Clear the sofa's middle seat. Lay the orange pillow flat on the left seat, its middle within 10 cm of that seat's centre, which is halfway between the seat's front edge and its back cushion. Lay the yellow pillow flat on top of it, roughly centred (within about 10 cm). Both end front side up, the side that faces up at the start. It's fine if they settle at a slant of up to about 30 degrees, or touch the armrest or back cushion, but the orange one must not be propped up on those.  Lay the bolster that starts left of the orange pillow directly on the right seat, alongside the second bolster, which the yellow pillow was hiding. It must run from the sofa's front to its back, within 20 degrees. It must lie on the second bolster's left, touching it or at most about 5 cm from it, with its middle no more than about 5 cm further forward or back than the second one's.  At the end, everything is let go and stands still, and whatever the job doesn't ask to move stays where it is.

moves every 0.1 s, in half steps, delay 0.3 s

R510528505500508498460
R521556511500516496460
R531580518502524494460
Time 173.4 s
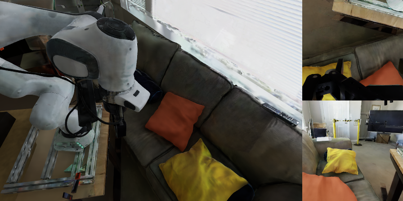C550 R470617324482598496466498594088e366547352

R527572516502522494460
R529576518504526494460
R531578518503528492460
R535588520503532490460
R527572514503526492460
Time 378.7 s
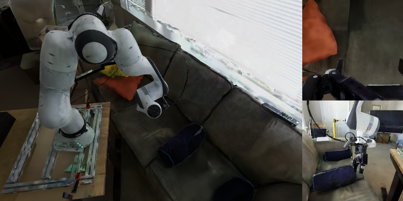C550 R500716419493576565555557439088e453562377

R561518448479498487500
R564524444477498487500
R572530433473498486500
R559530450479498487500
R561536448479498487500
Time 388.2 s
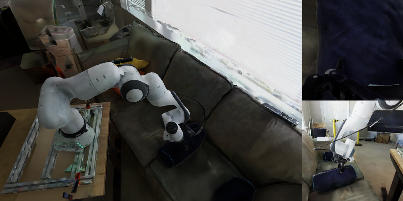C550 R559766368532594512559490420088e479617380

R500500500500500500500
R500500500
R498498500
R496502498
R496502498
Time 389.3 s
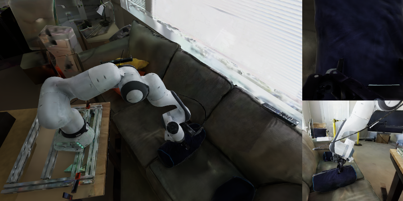C550 R561765369533594513559490420076e479617380

R493512492498500502460
R493514490498500502460
R493514488498500502460
R492518495500498502469
R490518497500498502473
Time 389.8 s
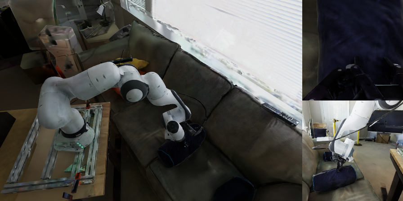C550 R562764369533594512559490420031e478616380

R490518497500498502473
R492518497500498502473
R492518497
R492518497
R492518497
R492518497
R492518497
R492518497
R492518497
R492518497
R492518497
R492518497
R492518497
R492516497
R489498487
R488478475
R487458461
R487442447
R495426428
R509410421
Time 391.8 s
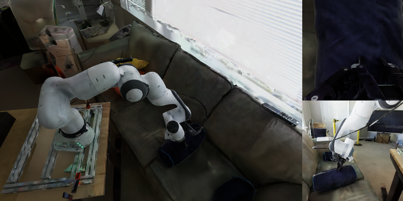C550 R561763368533594512559490420026e479614379

R523406418506496498490
R531410418508494497490
R528426440508494497490
R530440438508494497490
R532452436508494497490
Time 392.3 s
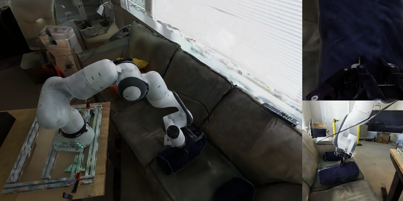C550 R559756352531594510559489420026e479608375

R531460450508494497490
R538462439508494497490
R546462433508494495490
R550464443506496496490
R556468434506496496490
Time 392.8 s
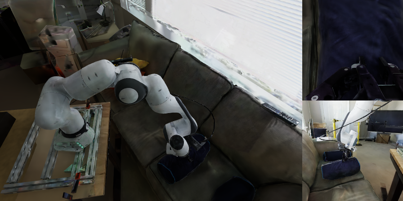C550 R560753340530594513560492420026e480605368

R557474428506496496490
R554478440506496496490
R556492434506498496490
R560502430504496496490
R562510436
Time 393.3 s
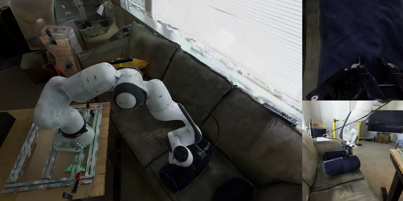C550 R563750327530594516561493421026e481606361

R562518440
R559520454
R558520464
R554518474
R553514481
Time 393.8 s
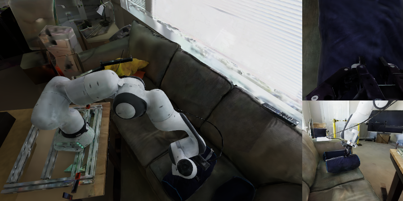C550 R566754315531594517562493422026e482612354

R551508485
R545502487
R541504487
R537508488
R537512486
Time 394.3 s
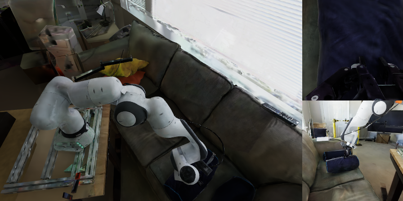C550 R570759312531593518562494422025e482620351

R535516484
R533516486
R531514488
R529510490e497532484
R526508492e497528486
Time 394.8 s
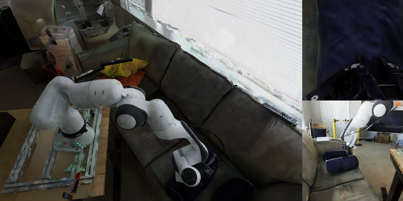C550 R571760311532593519562495422025e482622350

R526506492
R524506492
R524506494
R522504495
R518502497
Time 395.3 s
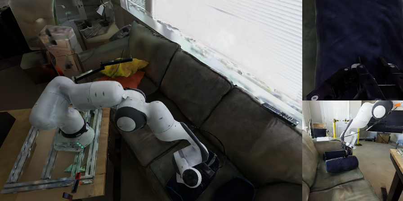C550 R572761310531593519562495422026e482624348

R516500497
R514500499
R512498499
R510498499
R508498499
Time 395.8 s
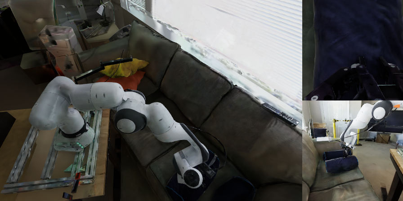C550 R574762310531593518563495422026e481626348

R504498500
hold
hold
hold
hold
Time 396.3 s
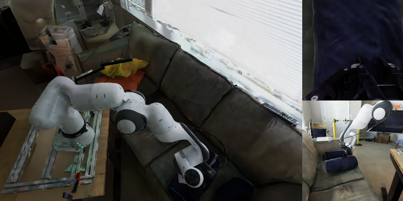C550 R575762310532593518563493422026e481626348

R500498498502500500540
R500498498502500500540
R500498500502500500540
R498498504504500502540
R497498508504500502539
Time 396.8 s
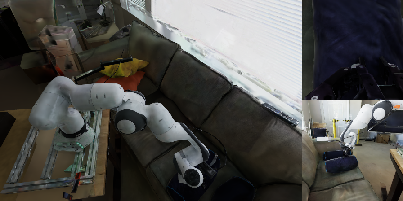C550 R575762309532593517562493422033e481627348

R497498508504500502530
R497498508504498502522
R496498506504498502513
R496498506502498502505
R496498502
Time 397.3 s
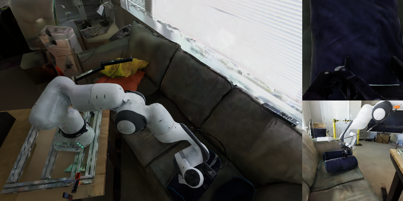C550 R575762309532593517562493422076e481627347

R498496500
R498496500
R498496498
R498496498
R498496498
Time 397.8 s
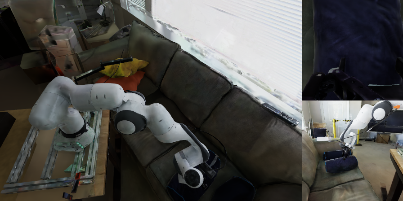C550 R575762310532593518563494422081e481627347

R498496498
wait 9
R490474497
R484450493
R473424490
R467404490
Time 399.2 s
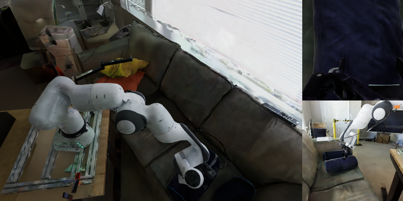C550 R575761309531593518563494422081e481624347

R456386497
R446372502
R437364512
R431362519
R426362527
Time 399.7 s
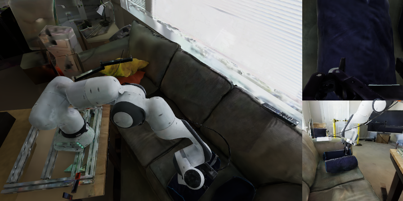C550 R571746306532593518562494422081e480610349

R424362533
R422364537
R425366541
R425366541
R428364539
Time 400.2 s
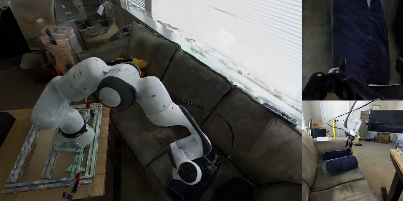C550 R561723309531593518562494422081e473586353

R448400527
R469434516
R488468505
R500488494
R507496488
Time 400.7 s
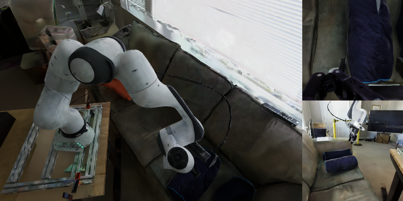C550 R549703316531593520564495423081e462568358

R513496487
R515496489
R513496491
R514498493
R510500495
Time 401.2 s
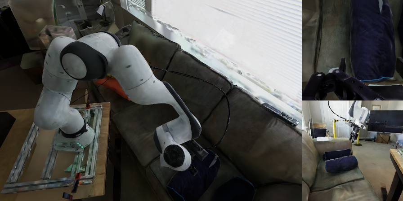C550 R547701316531593519563495423081e459564358

R508502495
R504504496
R502506496
R500506496
R500504498
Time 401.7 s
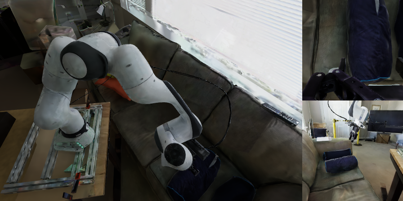C550 R549700315532593518563494422081e460565358

hold
hold
hold
hold
hold
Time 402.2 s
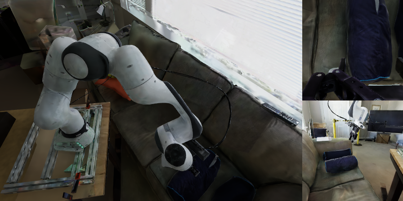C550 R549701315531593518563494422081e460565358

hold
hold
hold
hold
hold
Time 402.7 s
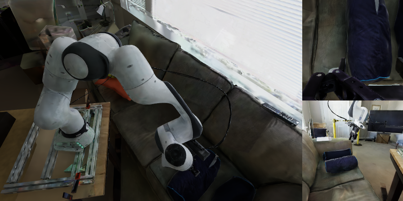C550 R549701315531593518563494422081e460565358

hold
hold
hold
hold
hold
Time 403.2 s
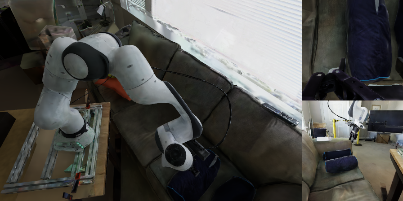C550 R549701315531593518563494422081e460565358

done
